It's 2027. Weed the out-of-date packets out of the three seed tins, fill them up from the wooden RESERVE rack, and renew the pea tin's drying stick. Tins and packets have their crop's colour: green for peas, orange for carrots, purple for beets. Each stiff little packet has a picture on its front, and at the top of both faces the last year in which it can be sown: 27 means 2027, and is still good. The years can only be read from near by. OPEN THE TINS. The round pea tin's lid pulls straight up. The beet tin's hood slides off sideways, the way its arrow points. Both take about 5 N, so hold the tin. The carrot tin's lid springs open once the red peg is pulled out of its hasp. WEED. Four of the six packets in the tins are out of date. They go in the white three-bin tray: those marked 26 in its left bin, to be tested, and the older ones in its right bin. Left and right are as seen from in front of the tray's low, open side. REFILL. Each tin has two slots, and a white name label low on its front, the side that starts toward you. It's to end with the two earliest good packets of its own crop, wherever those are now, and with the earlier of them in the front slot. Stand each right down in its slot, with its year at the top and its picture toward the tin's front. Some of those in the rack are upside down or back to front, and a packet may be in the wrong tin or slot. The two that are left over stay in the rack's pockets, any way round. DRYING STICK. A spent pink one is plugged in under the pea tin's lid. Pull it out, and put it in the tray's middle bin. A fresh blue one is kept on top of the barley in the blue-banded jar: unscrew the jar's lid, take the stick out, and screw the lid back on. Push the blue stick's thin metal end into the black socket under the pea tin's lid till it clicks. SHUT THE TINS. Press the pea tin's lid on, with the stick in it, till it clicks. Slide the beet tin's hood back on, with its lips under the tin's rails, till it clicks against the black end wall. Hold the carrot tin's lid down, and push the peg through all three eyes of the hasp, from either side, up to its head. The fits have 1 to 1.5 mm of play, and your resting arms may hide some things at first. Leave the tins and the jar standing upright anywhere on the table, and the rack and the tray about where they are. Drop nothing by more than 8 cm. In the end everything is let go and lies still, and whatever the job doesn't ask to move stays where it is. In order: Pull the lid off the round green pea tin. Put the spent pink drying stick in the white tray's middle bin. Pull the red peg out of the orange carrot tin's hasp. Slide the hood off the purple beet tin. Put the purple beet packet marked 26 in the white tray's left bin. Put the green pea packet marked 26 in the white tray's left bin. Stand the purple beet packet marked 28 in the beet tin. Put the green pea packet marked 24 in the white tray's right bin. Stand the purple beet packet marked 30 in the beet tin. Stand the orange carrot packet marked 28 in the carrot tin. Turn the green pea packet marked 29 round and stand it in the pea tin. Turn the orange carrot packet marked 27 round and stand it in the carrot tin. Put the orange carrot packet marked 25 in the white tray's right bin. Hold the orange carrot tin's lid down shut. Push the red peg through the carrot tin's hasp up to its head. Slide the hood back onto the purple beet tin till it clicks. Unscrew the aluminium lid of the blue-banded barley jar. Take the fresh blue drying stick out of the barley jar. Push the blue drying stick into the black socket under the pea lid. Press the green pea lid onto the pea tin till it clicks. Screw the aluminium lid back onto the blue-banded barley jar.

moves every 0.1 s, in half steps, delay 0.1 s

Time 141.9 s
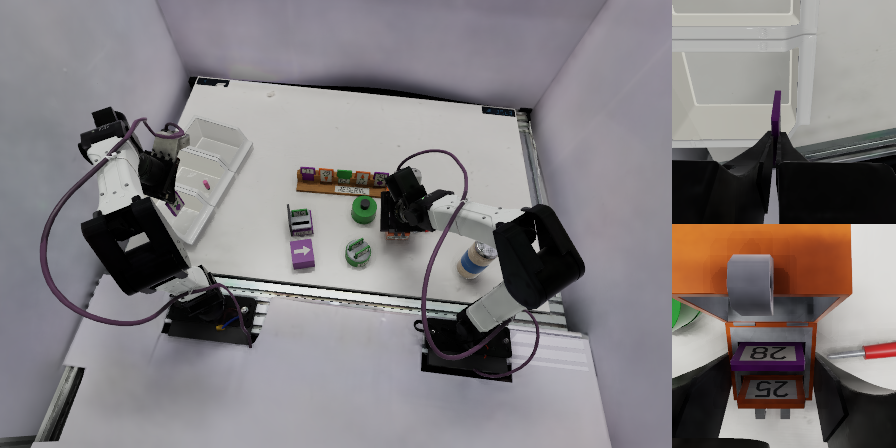C562 R549713365499586550600500503060 L406686367514593534594498467005

L487496509508502503495
L492494505506504503495
L492496503
L492496501
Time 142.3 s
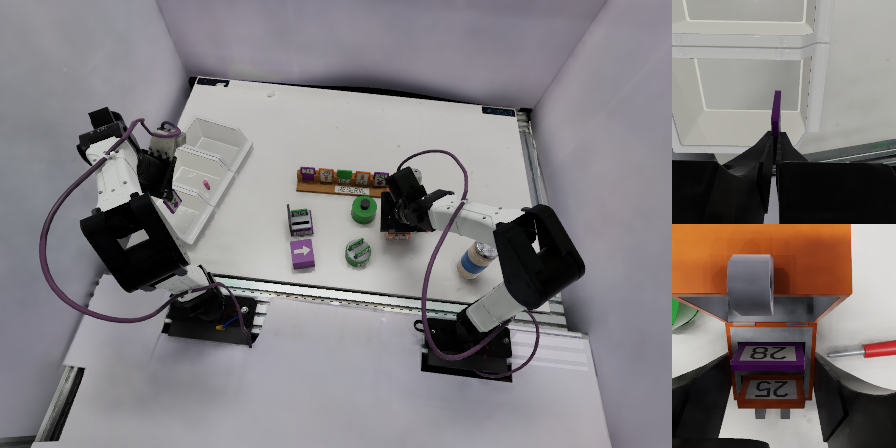C562 R549713364499587550600500503060 L406686368513592536594499467005

L494494501
L496496498
L498496500
L500496500
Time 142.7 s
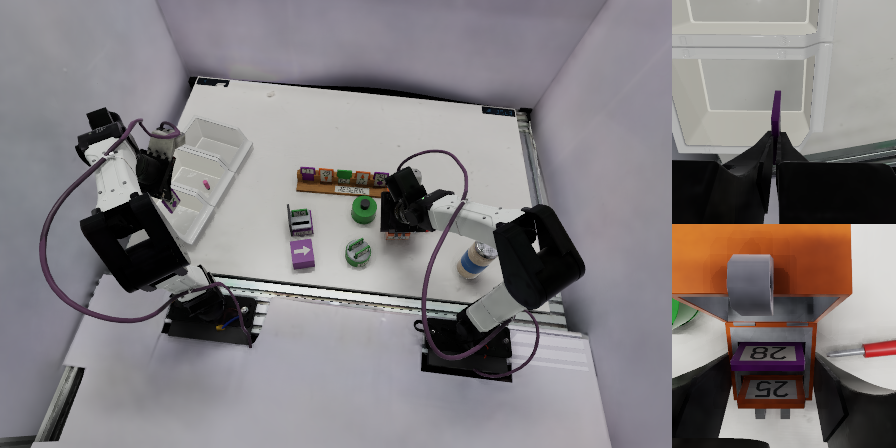C562 R549713364499587550600500503060 L405686368513592537594500466005

L500496500
L500496500
L502496500
hold
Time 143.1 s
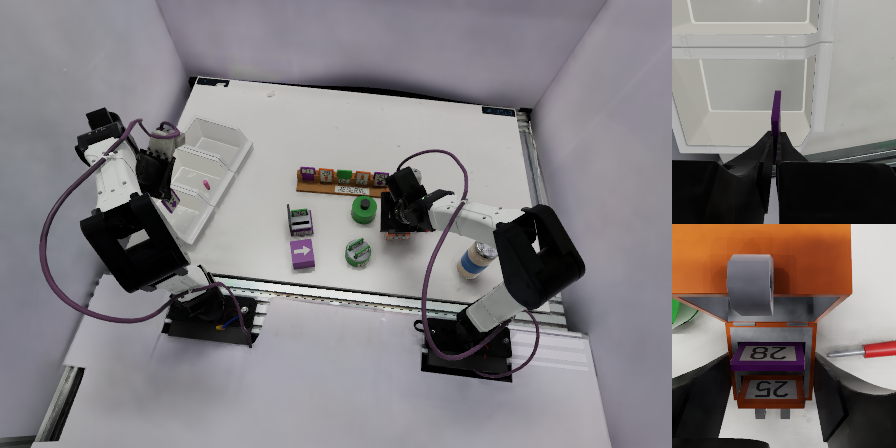C562 R549713364498587550600500503060 L405686368513592537594501466005

hold
hold
hold
hold
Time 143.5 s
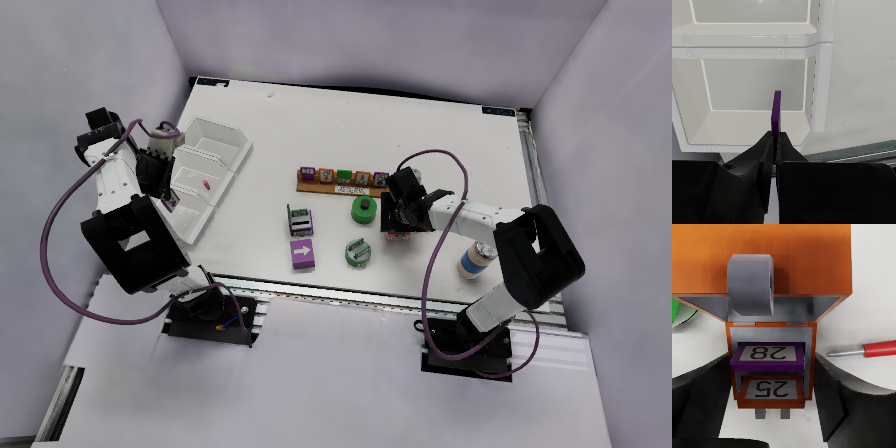C562 R549714364498587549600500504060 L405685368512592538594501466005

R500500502502500500525
R500500502502500500525
R500500504502500500524
R497498508
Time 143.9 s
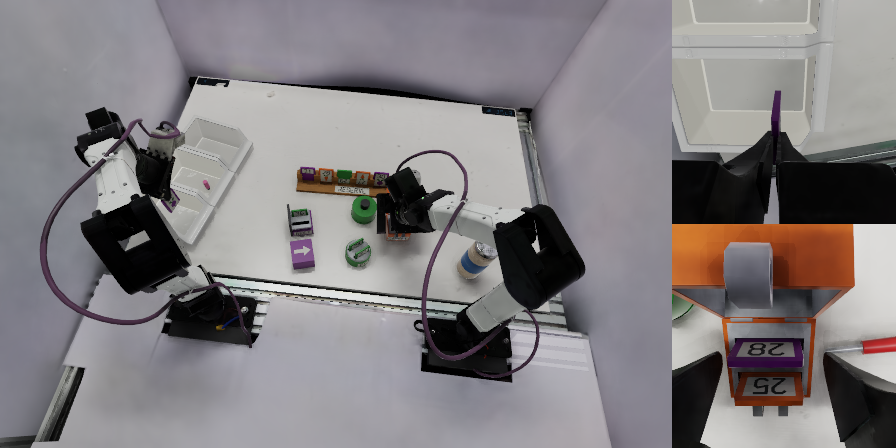C562 R549714363499588548600498505083 L405685368512592538594501466005

R500472500502504502500 L495526507502500500495
R505450489498504500500 L491552513504500502495
R504420485 L491578513
R499392492 L489588513
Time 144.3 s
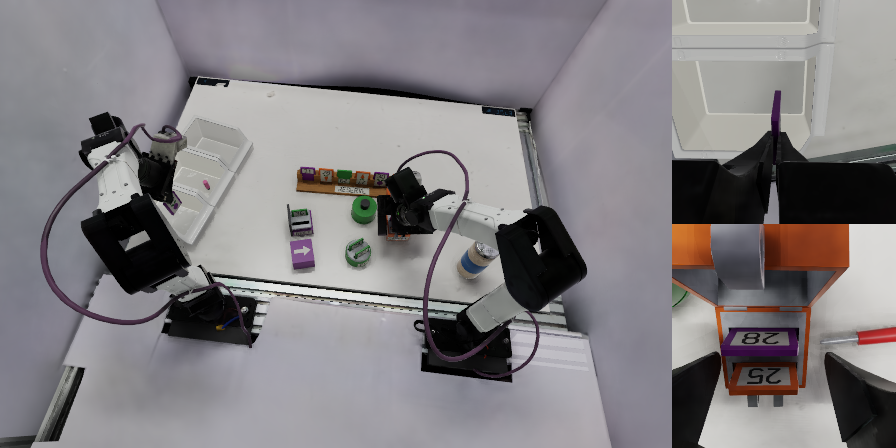C562 R550711361501589546600497505084 L405692368513592537594500466005

R489394495496468500500 L491580511502500502495
R487410491488434497500 L493574509500500500495
R485434494481398494460 L491548511
R484450498479374494460 L491528511
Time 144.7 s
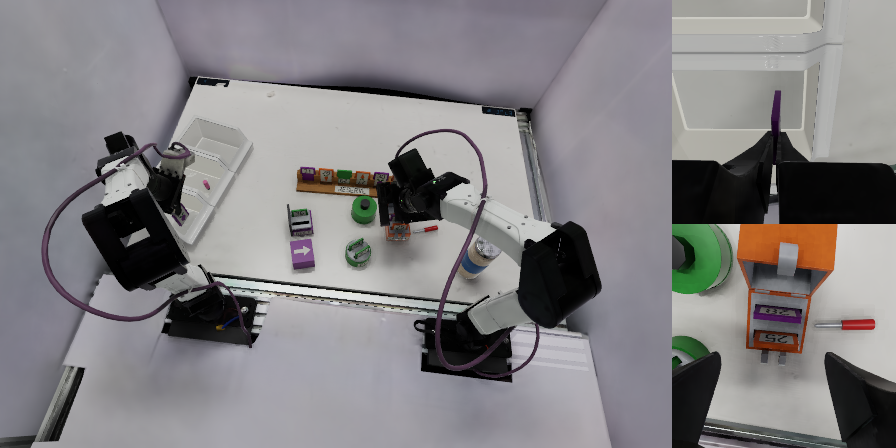C562 R548695361491589544596497527074 L406703367514592536594499466005

R484462504488356499460 L491510511502500502517
R476474505492342505476 L493506509502500502517
R478488504497346510481 L496508502500500500515
R479490508502356516491 L498508500
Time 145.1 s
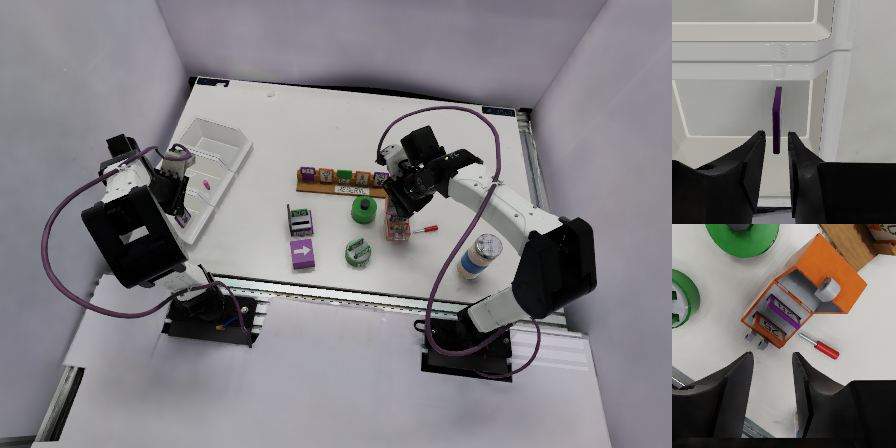C562 R547690363470592525560498580023 L405703368513592538594501466021

R481496512506376521500 L501470494496500498500
R481502512509392525500 L505432489494500497500
R489514507505420524500 L521418494494506499500
R495524507498442522500 L532416501496512504500
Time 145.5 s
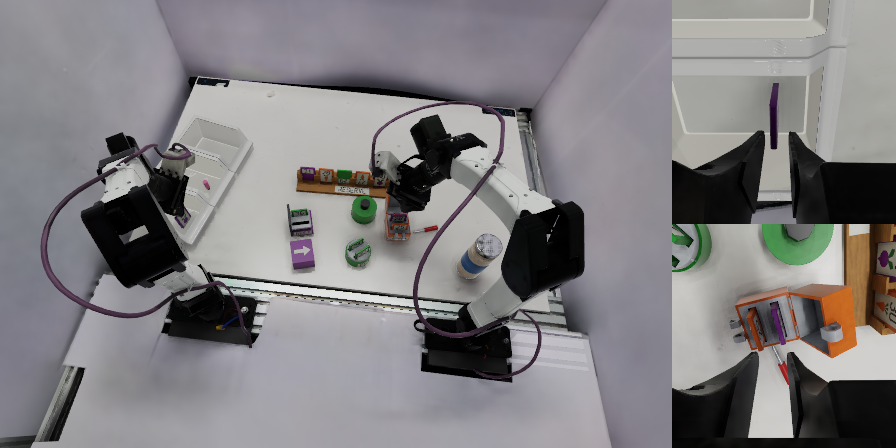C562 R547691366456589507511498599023 L405699368514592536594500466021

R494540505496464519500 L582446495495528507500
R492552505496478515500 L620468489491540507500
R488538501497488512500 L650478490491550507500
R488528501497494512500 L663486486491554507500
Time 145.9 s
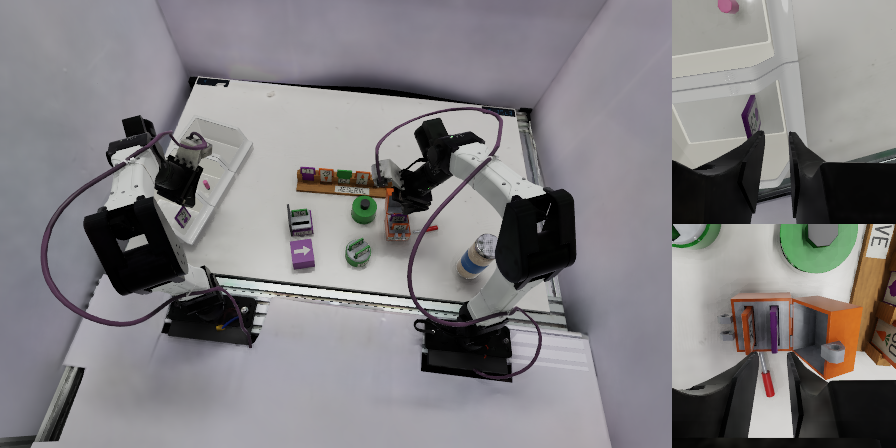C562 R548697366453588498496500600023 L422693370520593532584501445021

R489512505499498512500 L667494486493558507500
R487508505499500512500 L668496488495560507500
R488508503497502512500 L664496490498560504500
R490508501495502511500 L663496498500560502500
